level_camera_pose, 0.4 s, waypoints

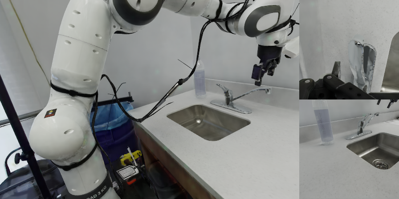R 456 213 653, 12 95 30, -86 25 -44, 87. Camera 396, -5 31 95, 98 17 0
R614553413512595530414525456087

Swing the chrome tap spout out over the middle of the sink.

R616552415510594533415525454087
